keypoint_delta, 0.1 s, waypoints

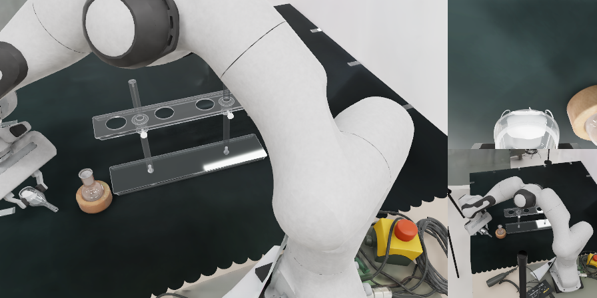R -416 633 500, 49 82 -28, 48 0 87, 34. Camera 730, 0 70 71, 100 0 0

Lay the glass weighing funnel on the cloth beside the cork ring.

R473558505502499503498499495
